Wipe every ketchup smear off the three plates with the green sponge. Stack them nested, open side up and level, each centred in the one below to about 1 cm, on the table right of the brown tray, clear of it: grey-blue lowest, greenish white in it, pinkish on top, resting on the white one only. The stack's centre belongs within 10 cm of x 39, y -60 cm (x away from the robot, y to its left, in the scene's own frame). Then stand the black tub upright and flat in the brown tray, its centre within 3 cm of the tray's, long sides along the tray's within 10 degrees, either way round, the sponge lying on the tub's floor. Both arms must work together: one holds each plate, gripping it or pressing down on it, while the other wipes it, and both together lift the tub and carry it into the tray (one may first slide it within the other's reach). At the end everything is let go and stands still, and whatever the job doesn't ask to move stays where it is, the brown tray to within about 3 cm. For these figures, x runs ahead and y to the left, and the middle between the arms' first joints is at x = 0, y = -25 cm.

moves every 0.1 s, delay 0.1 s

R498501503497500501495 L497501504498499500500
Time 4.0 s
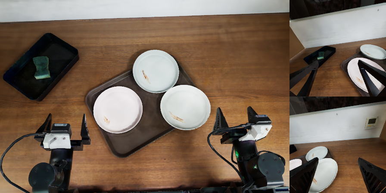C569 R564653297494509599599510505093 L441653292497509600599513502094

R496503506495499501495 L494502508497499499500
R493504514489499503493 L487505516493498498500
R490500519486499505493 L481505522490497497500
R487497524483500507493 L480505527488497496495
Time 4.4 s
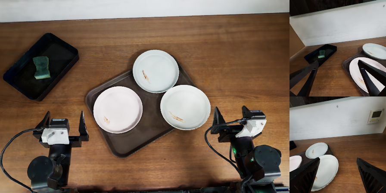C569 R562658300492521597599512506085 L438656296494515599599511505094

R487494526483501508493 L480498531489497496495
R487493528483502508493 L478496533490497496495
R487492530483502508493 L476495534491496497500
R486494530483501508493 L475494534491496497500
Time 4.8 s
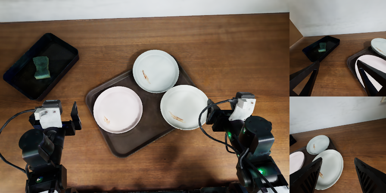C569 R557662307488546588598518504074 L431662305490535593599507508088

R485494531483501508493 L475495534491496497500
R482496530482499509493 L473494535491496497500
R480493531483499510493 L473497535490496497500
R479494532483498510493 L473497535490496497495
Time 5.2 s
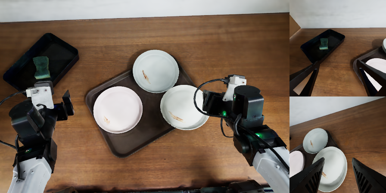C569 R554667316487568572597523496064 L423665315487550586599503513088

R478496532483498510493 L472496536491495498495
R478496532483498510493 L471497536491495498495
R478497532482499510493 L469498535490494498500
R478497533482499510493 L468499535490493498500
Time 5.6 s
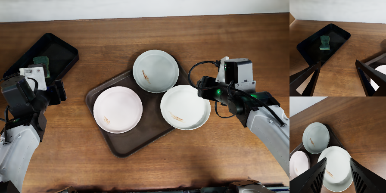C569 R549670324480583552595528491053 L416668326488564576599500516082

R478498534482499510493 L467498535490493498500
R479499534483499510493 L467499535490493498500
R479499534483499510493 L466499536490492498500
R480501530486499509493 L468500535491492498495
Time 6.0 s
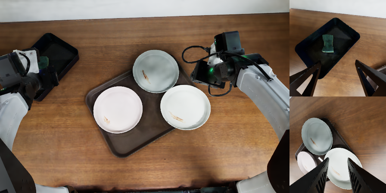C569 R543673332473592529593532484042 L408671336487576564598499520081

R481503526490499507493 L470501531492493499495
R486502518494500506495 L475499523495494500500
R489503514497500504500 L479502518497495500500
R490504510499500503500 L483504515498496500500
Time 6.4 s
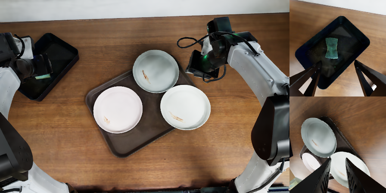C569 R539676338468594516592534480034 L401673345487583554597499525077

R492505509 L485506513498496500500
R492504508 L487507509499496500500
R492502508 L489506507500497501500
R492501508 L490505506
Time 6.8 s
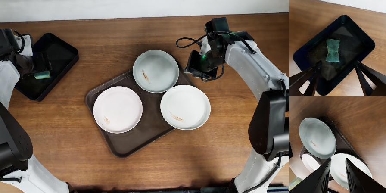C569 R538678339468594514591535479034 L399676347487585551596499527077

R492501507 L490505507502498501500
R493501506 L490503507502498501500
R494500505 L491505506
R494500505 L492506505
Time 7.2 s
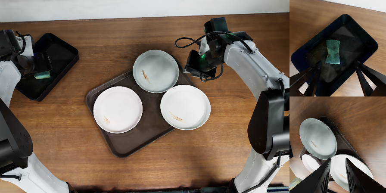C569 R538679340467593515591535480034 L399678348486584552596499527077

R494500505 L492504505
R494500505 L492502503
R494500505 L493501503
R494500505 L493501503
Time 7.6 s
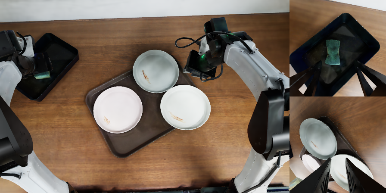C569 R537679340467593515591535480034 L399679349486584552596499527077

R495500504 L493501503
R497497504 L493501502
R499496504 L493501502
R499496504 L493501503
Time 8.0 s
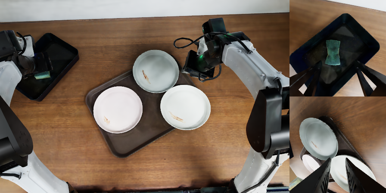C569 R536680340467593514591536480034 L399679349486584552596499527077

R499497503 L493501503
R500498503 L493501503
R500498502 L493501503
R500498502 L493501503
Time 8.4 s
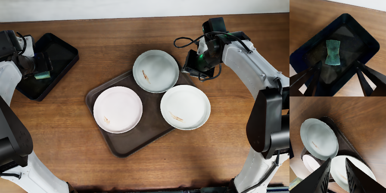C569 R536679340466593515591536480034 L399679349486584552596499527077

R500498502 L493500502
R500498502 L494497503
R500498502 L497496503
R500498502 L498496503
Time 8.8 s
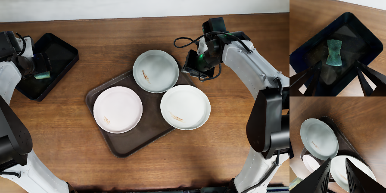C569 R536679340466593515591536480034 L397680349485584551596499528077

R500498502 L498497502
R500498502 L499497502
L499497502
L499497502
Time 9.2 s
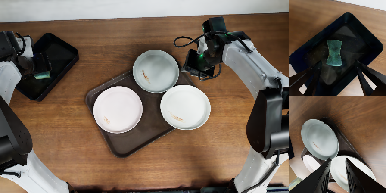C569 R536679341466593515591536480034 L397680349485584552596499528077

L498497502
L499497502
L499497502
L499497502
L499497502
R499505501 L495502505
R497509502 L492508508500501501500
R495515501 L489516510500502500500
R494519499 L488521509
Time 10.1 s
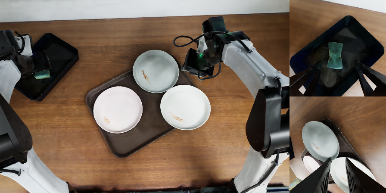C569 R536680342466593517591537481034 L395681351484584553596500529077

R493522497 L492521508499503500500
R494525494496501500500 L497519507499504500500
R495528492495501499500 L501517507500504500500
R496527490495501499500 L501516506500503500500
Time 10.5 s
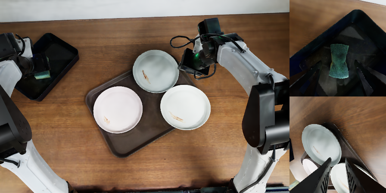C569 R533683345465592519591538482034 L392688353484584552596500530077

R497523489495500499500 L502513504500503500500
R499520489496500499500 L503511503500503500495
R499519490496500499500 L503509503500503500495
R499520489496500499500 L504511502499503499500
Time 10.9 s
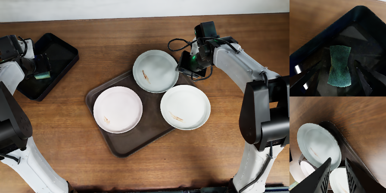C569 R532687346465592519590538481034 L391692355483584552596500530074

R499518489495500499500 L504511501499503499500
R499518488495500499500 L504510502499503499500
R498517490496500499500 L504508503500503500500
R498516490496500499500 L504507503500503500500
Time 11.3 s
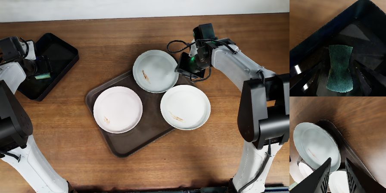C569 R531690346465592519590538481034 L391695355484584552596500530073

R499515489496500499500 L504506502500503500500
R501513488496501499500 L505505501499503499500
R501512488496501499500 L505503501499503499500
R502511488496500498500 L505503501499503499500
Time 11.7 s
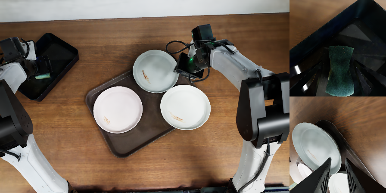C569 R531691346465592519590539481034 L391695356483584552596500530073

R501510489496500498500 L505502500499503499500
R501510489496500498500 L505503499499503499500
R502510489496500498500 L506504499499503499500
R502510489496500498500 L506504499499503499500
R502510490496500498500 L505504499499503499500
R502510490496500498500 L506504499499503499500
R502510490496500498500 L506504499499503499500
R502509490496500498500 L505504499499503499500
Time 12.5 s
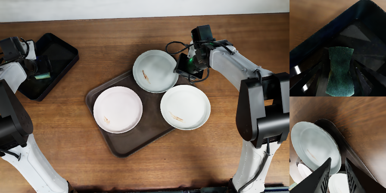C569 R530692346465592518590538481034 L390695356483583553596500530073

R502508490496500498500 L506504499499503499500
R502508491497500499500 L506504499499503499500
R503508492497500499500 L506504499499503499500
R503507492497500499500 L506504499499503499500
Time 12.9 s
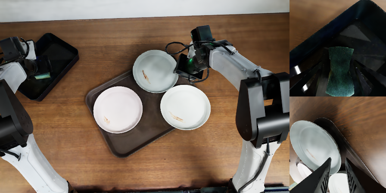C569 R530692345465592518590538481034 L390695356483583553596500529073

R503508492497500499500 L505504499499503499500
R502508492497500499500 L505504499499503499500
R502508492497500499500 L505504499
R503507492497500499500 L504503499
R502507492497500499500 L504503499
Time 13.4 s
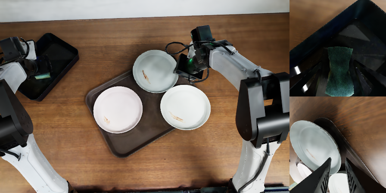C569 R530692345465592517590538481034 L391695356484583553596500528073

R502507492497500499500 L504503499
R502507492 L504503499
R503507492 L504503499
R502507492 L503503499
R502507492 L503503498
R502507492 L502502499
R502507492 L502501499
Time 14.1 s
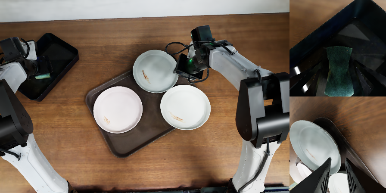C569 R530692345465592517590538481034 L391696356485584553596500527073

R502507492 L501501499
R502507492 L501501498
R502505494 L501501499
R502503496 L501501499
R502503496 L501501499
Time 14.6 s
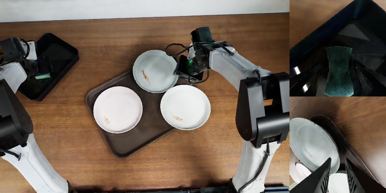C569 R531693344465592516591538480034 L391696356485584553596500527073

R501503496499500499495 L501501499499500500495
R501503496499500499495 L501501499499500500495
R502503496499500499493 L501501499500500500493
R502503496499500499493 L500500500500500500493
R501503497499500499493 L500500500500500500493
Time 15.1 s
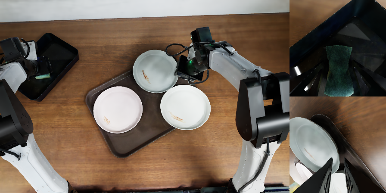C569 R531693344465592516591538480025 L391696356485584552596500527065

R501503497499500499493 L500500500500500500493
R501502497499500499493 L500500500500500500493
R501502497499500499493 L500500500500500500493
R501502497499500499494 L500500500500500500493
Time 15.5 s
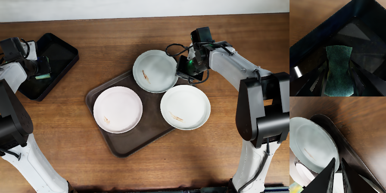C569 R531693344465592516591538480014 L391696356485584552596500527055

R501502497499500499495 L500500500500500500493
R501502497499500499495 L500500500500500500493
R501502498499500499495 L500500500500500500493
R501502498 L500500500500500500493
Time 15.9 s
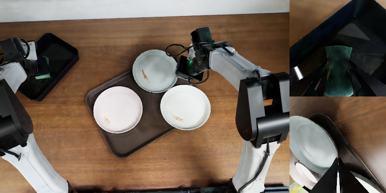C569 R531693344465593515591537480003 L391696356486584552596500527045

R501502499 L500500500500500500493
R501502499 L500500500500500500493
L500500500500500500495
R501501499500500500506 L500500500500500500495
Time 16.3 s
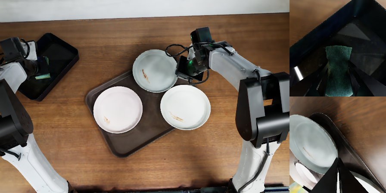C569 R531693344465593515591537480003 L391696356486584552596500527043

R501502499 L500493500500501501506
L500486500500502501500
L500471500501504501500
L500456502502506501500
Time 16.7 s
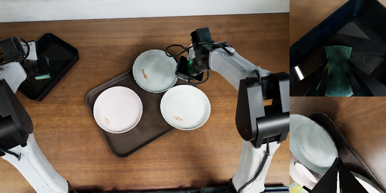C569 R531694343466593515591537480003 L392696355486585551597500526043

L499453504504506502500
L500441508507507503500
L502432509509508504500
L512435509509509504500
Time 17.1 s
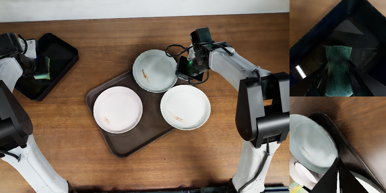C569 R531694343465593515591537480003 L394691354492588547598499519043

L522442509510510504500
L533455507509510504500
L544467505507512503500
L549476502505512502500
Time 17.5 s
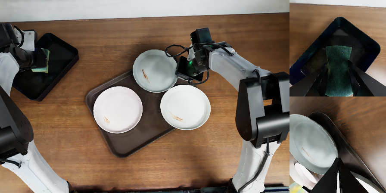C569 R531694343465593515591537480003 L400680356494585552599501511043

L546480500504511502500
L544481499505510502500
L544479499506509502500
L544479498506509502500
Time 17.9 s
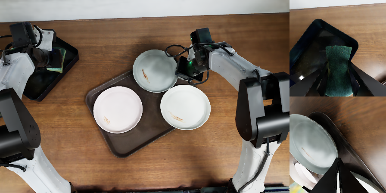C569 R531694343465593515591537480003 L415680356500585553600501498043

L544480497505509502500
L543481497505509502500
L542482497505509502500
L542482497506509503500
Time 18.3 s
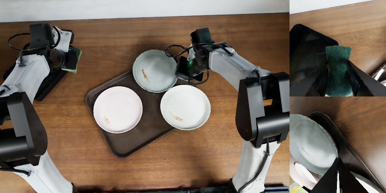C569 R531694343465593515591537480003 L430679355506584553599501487043

L541482497506509503500
L541482497505508503500
L540483497505508503500
L540483497506508503500
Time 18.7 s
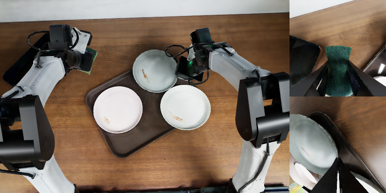C569 R531694343465593515591537480003 L445679355511584553597503476043

L540483497506508502500
L540483497505508502500
L540482497505508502500
L540483498506508502500
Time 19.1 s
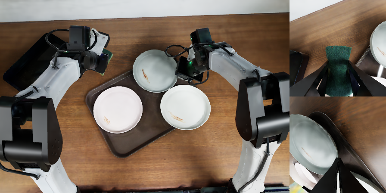C569 R531694343465593515591537480003 L459680354516584553594504465043

L540483499506508502500
L540484500506507502500
L540485500505507502500
L541485502506507501500
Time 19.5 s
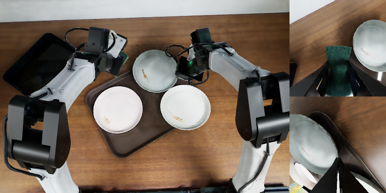C569 R531694343465593515591537480003 L474679352521583551589505455043

L541486505506507501500
L541490504505507501500
L541493504504507501500
L539497504503507501500
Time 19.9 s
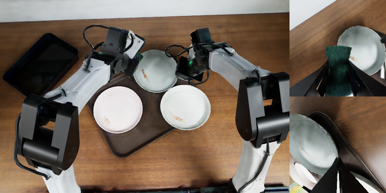C569 R531694343465593515591537480003 L488678351526582551584507446043

L538499504503506501500
L533508504503504502500
L530515505503502502500
L521519508
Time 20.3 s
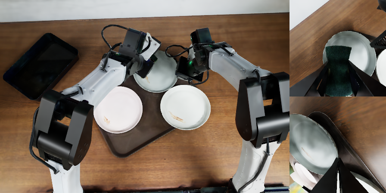C569 R531694343465593515591537480003 L501681351530582550579508439043

L514520509502498500500
L504517511502497500500
L499515512503497499500
L496512513503497499500
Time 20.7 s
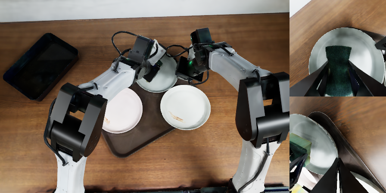C569 R531694343465593515591537480003 L505690353530582549578509438042

L493511511502497500500
L493509501
L493508495
L494510484
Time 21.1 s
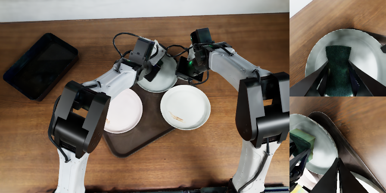C569 R531694343465593515591537480003 L506692355531580552578510438042

L496511474499498501500
L499511469497497502500
L504512467496497502500
L500511479495497502500
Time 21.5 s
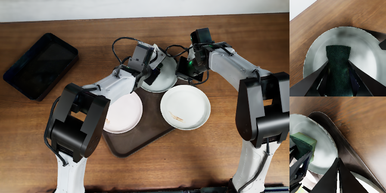C569 R531694343465593515591537480003 L506693352530578555578513439042

L493510490495498501500
L488508502495498500500
L487505511496498500500
L488505516497498500500
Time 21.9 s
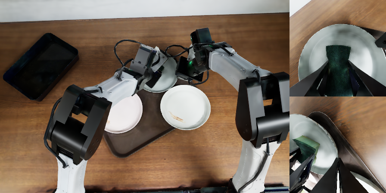C569 R531694343465593515591537480003 L506693350530579553578512439042

L488505520
L489507505
L491508492
L495510481499498502500
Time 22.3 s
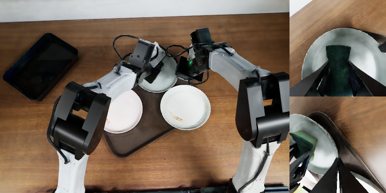C569 R531694343465593515591537480003 L506693353532579552578509438042

L499510473498498502500
L501511471496497503500
L504512471496497503500
L503505476495497502500
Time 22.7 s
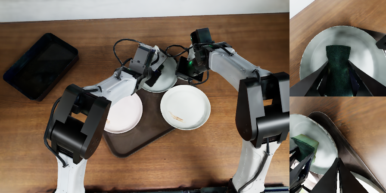C569 R531694343465593515591537480003 L507693350530578555578512439042

L502497480495498501500
L501481481494497499500
L502466483495497498500
L503466490498497497500
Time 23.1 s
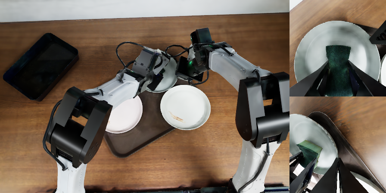C569 R531694343465593515591537480003 L507693345528582550579511439042

L505461490502497496500
L506456484503497495500
L505455472502497494500
L502462463502496495500
